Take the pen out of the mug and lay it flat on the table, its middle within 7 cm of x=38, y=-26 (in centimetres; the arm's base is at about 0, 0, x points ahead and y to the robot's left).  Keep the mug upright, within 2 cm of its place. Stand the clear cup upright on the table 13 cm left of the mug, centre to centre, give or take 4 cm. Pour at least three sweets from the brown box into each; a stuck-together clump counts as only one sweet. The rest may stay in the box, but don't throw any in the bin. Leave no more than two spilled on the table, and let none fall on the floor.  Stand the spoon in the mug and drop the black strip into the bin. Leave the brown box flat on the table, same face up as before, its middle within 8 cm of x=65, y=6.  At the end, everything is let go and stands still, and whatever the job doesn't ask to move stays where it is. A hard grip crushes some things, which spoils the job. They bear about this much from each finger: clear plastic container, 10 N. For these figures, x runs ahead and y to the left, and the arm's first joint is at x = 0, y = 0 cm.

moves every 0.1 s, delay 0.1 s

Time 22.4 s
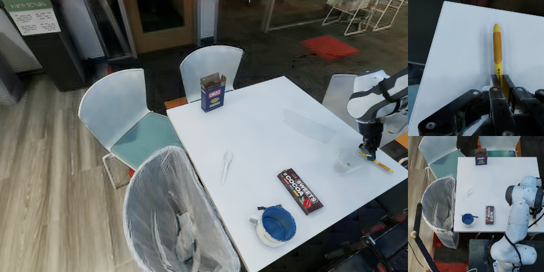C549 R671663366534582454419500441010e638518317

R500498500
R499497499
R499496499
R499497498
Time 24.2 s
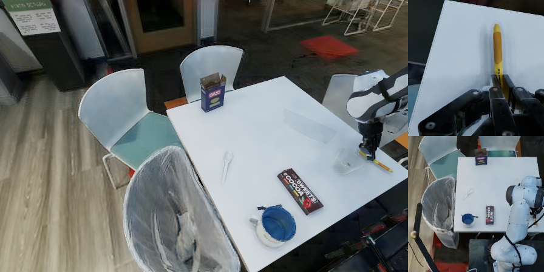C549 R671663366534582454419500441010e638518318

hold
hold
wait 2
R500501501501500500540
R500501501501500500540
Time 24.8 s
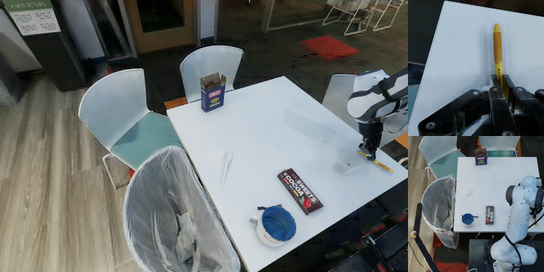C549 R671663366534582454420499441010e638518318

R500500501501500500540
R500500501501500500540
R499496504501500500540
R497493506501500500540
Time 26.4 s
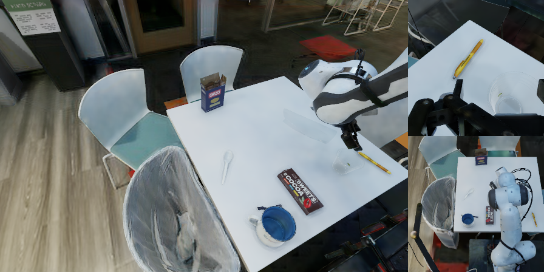C549 R633632361577561480471506404088e616505297

R454520486494477485500
R463526491494480486500
R472526497496484487500
R478525502497488489500
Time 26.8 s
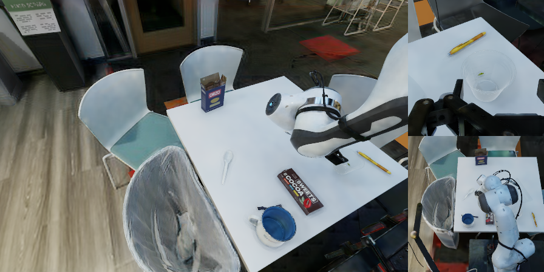C549 R620638354586551498496502400088e605510293

R484520505498492491500
R489515506498495493500
R493509507499498495500
R496505507499500496500
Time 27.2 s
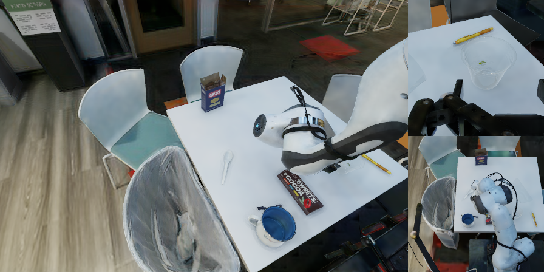C549 R616642354588546505505500400088e601515292

R497503507500501497500
R498502506500501497500
R498502505499501497500
R499503505499501497500
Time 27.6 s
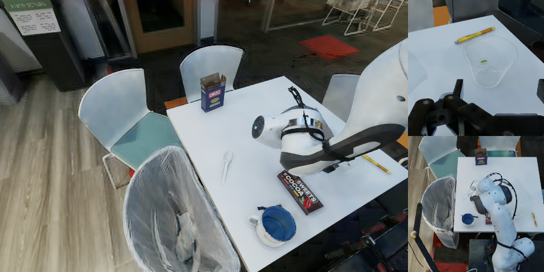C549 R616642354589546505506500400088e600516292

R498503505499501497500
R498504504
R499503502
R499502500
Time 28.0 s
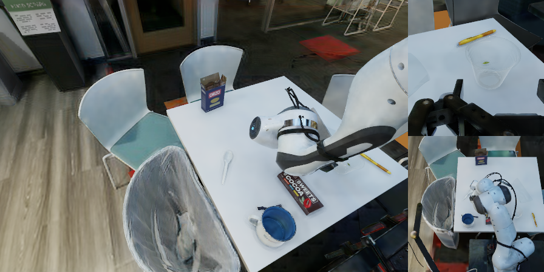C549 R615643356590543505505500400088e599518293

hold
R500499498
R500499498
R501499497
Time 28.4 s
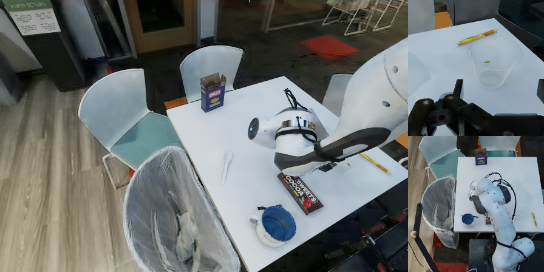C549 R615643356590543505505500400088e598519293

R501499497
R501499497
R500499498
R500499498
R500498498
R500498499
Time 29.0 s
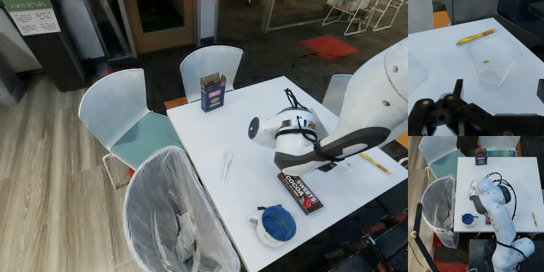C549 R615643356590543504505500400088e598519293

R500498499
R501498499
R501499499
R502500498
R502500498
R501500498
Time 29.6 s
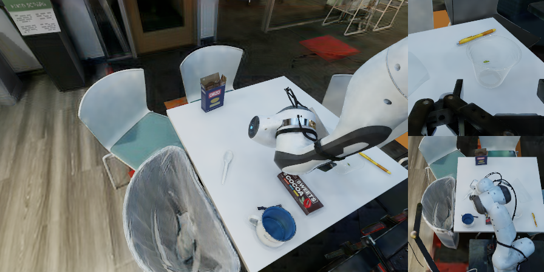C549 R615643355590543504505499400088e599519293

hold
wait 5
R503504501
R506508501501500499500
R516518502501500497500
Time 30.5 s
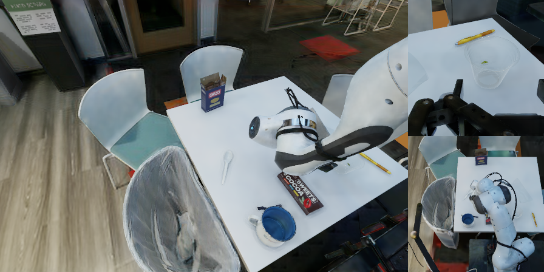C549 R615643355590543504504499400088e599519293

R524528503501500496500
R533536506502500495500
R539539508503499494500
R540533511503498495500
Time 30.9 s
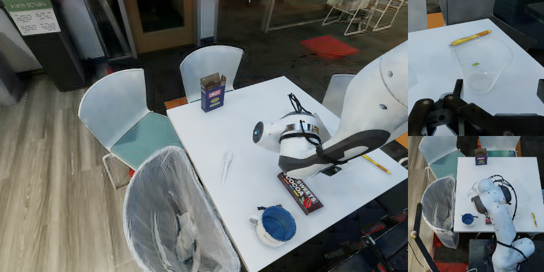C549 R623649353591540501502497400088e599522296

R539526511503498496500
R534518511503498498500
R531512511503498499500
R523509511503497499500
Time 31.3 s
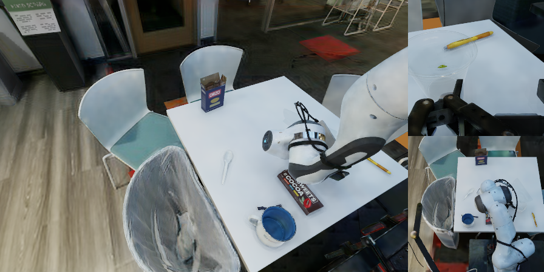C549 R634655354593538501502497400088e599526298

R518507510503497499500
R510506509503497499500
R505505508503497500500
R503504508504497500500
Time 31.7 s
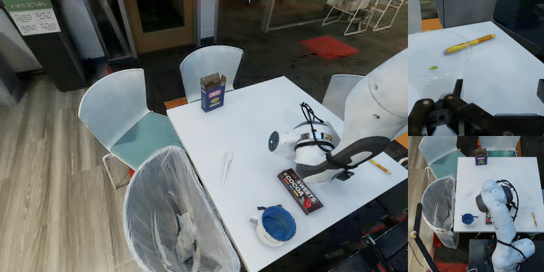C549 R637656354593538501502497400088e600525299

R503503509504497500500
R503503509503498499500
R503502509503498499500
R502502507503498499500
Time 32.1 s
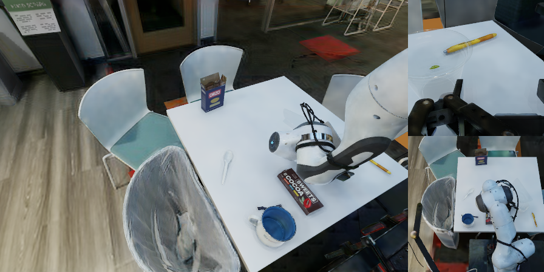C549 R638656355592538502503498400088e600526299

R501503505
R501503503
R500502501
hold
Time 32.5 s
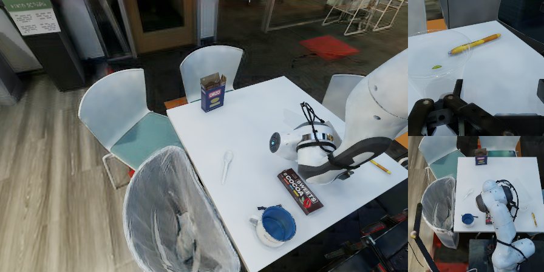C549 R638657356593538504504500400088e600526299

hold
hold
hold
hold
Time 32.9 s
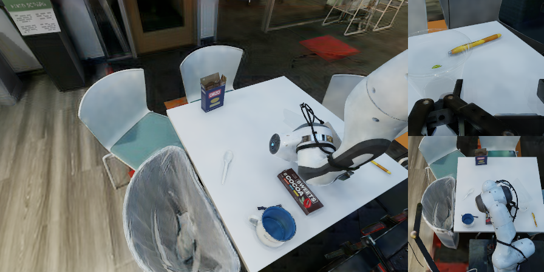C549 R638657356593537505505500400088e599526299

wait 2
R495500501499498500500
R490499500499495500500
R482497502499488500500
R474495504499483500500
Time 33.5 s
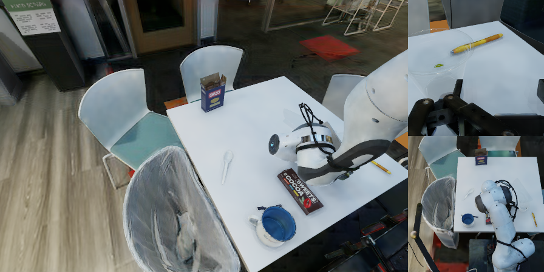C549 R636656357593537508509500400088e598526298

R477490513499478500500
R482485521499476500500
R493483528499477501500
R503482531499480502500
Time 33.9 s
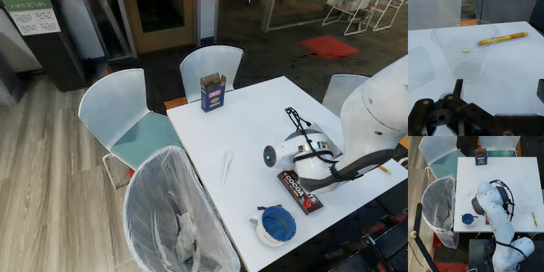C549 R629655365588535531533500405088e596525294

R516487526499486502500
R525493519498492502500
R530499512498496502500
R531503509498499502500
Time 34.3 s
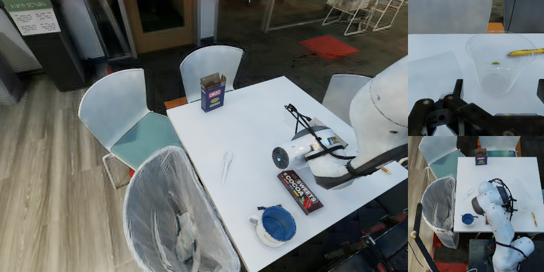C549 R632653373584535541544500410088e596523294

R531505508
R530507508
R525508506
R519507503
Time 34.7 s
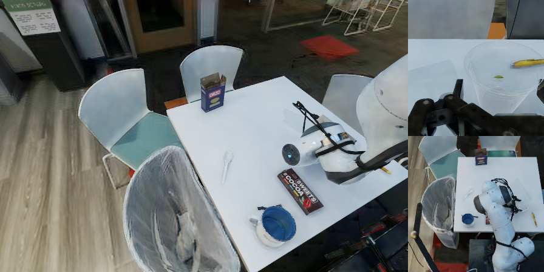C549 R642654377584536541544500410088e598524297

R511506500
R506504498
R503503497
R502502497
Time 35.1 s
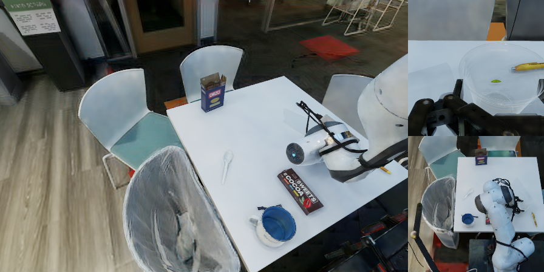C549 R644655378584536541544500410088e599524298

R502502497
R502502497
R503502497
R503501497
R502500498
hold
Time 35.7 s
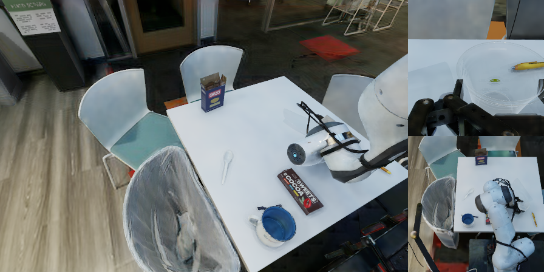C549 R645656378583537541544500410088e599524298

R499499499
R498498499
R498498499
R498498499
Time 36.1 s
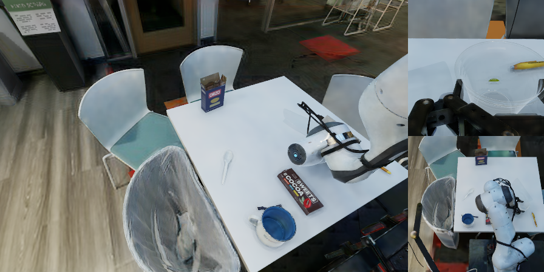C549 R645656378583537541544500410088e600524298

R499498499
R500498499
R501498499
hold
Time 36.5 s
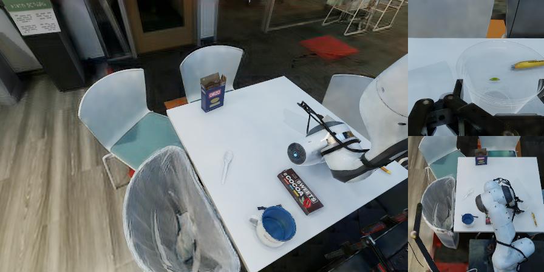C549 R644656377583538541544500410088e600524298

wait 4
R501496502
R502492504
R503481503
R503471503
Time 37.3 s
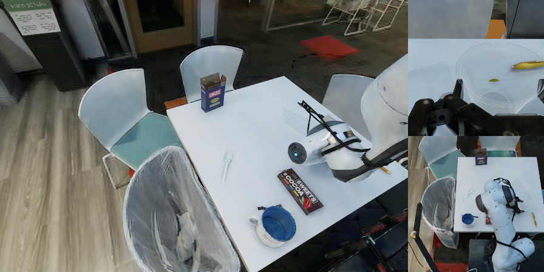C549 R644655378583538541544500410088e601522298

R501458500
R499448498499499499500
R485444487499495499500
R473444476499492499500
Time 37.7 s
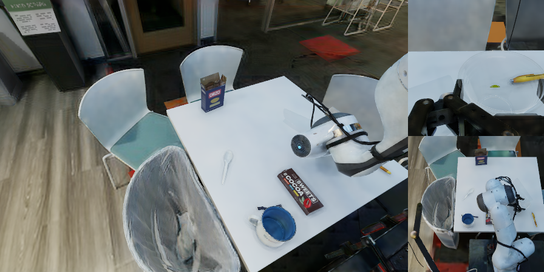C549 R644645379583538541544501410088e603515295

R458449462499488499500
R449453453499486498500
R444461448499485498500
R442467447499485498500
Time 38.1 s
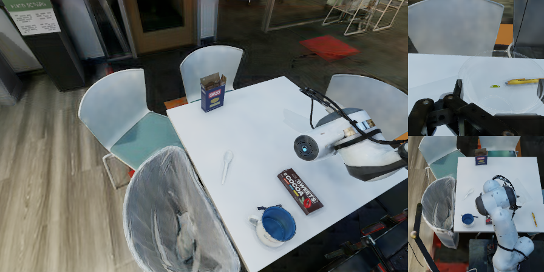C549 R632632370578538550554501416088e606503285

R442475448499485499500
R443480449500485499500
R443485450500486499500
R443489450501486499500
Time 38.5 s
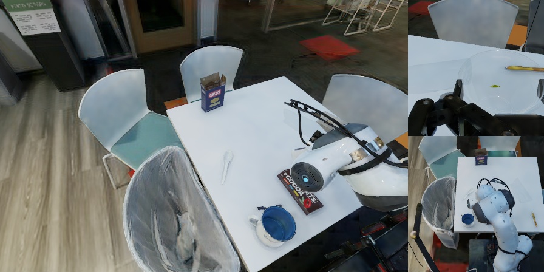C549 R611625354567538563569500427088e608495272

R443493449501487499500
R443496448500488500500
R443498448500488500500
R442499448500489500500
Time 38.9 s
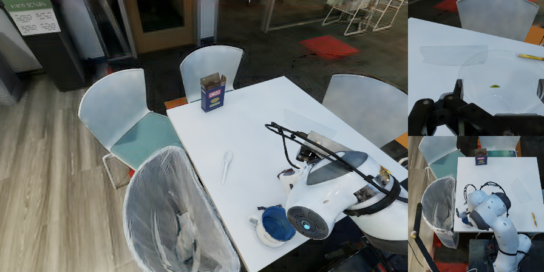C549 R594623341557538573579500438088e607493264

R441499449501489499500
R439500449501489499500
R437501450501489499500
R437504450500489499500
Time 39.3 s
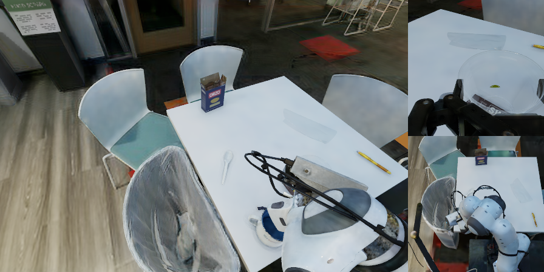C549 R576622326545538581587501451088e605492257

R437506450500489498500
R437509451500489497500
R437511450500489496500
R436513450500489496500
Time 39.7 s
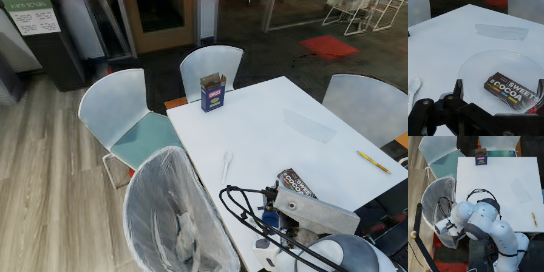C549 R557620311531539587594504465088e603494251

R436516450500489495500
R435517450500489495500
R441524455501490495500
R447531461501491496500
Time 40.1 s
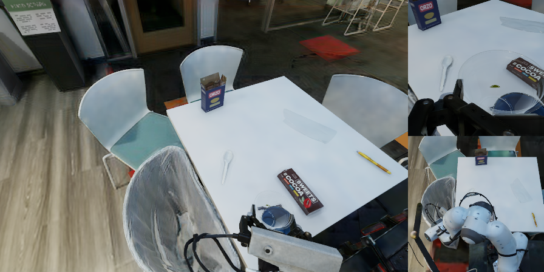C549 R537621295518539590598503480088e597499245

R463545474501494496500
R476556485501496496500
R488562494502499496500
R494565499502500497500
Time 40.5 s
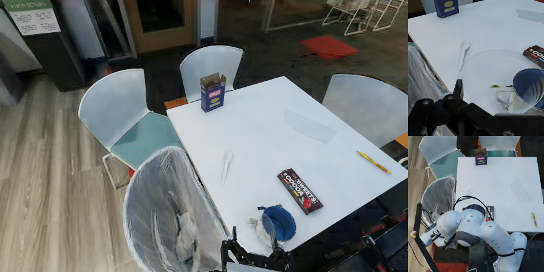C549 R530628289513539591599502486088e591506242

R497561499
R497556500
R497546500
R496537500
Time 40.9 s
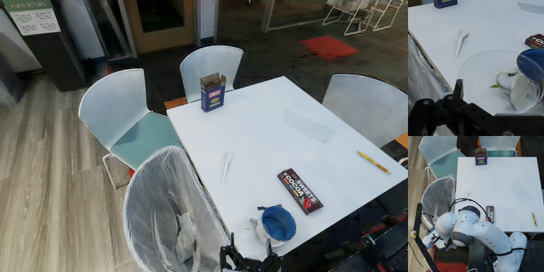C549 R530642289514537592599500485088e585515242

R495527500
R495521499
R495517499
R496516498
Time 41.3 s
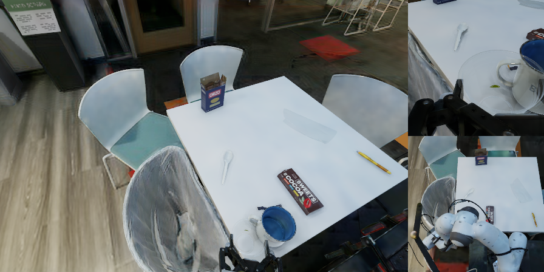C549 R530646289514537592599500485088e583519242

R497514499
R499511498
R500506498
R501502499
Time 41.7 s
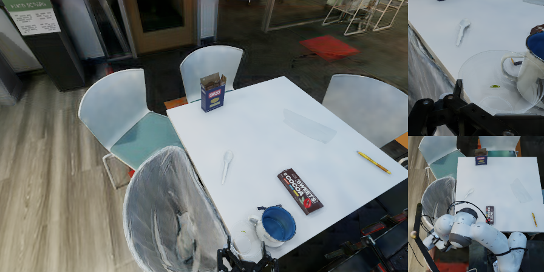C549 R529649289513537592599500486088e582521241

hold
R502497500
R502497500
R502498499
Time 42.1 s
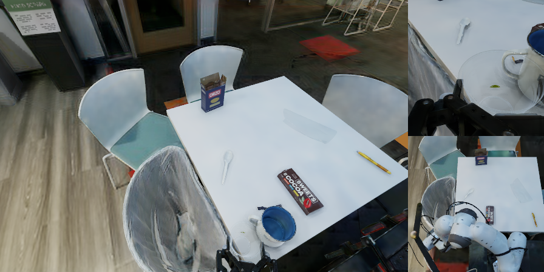C549 R529650289513537592599500486088e581523240

R502498500
R502498500
R502497500
R502497500
R502497500
R502498500
R502498500
R502498500
R502499500
R502499500
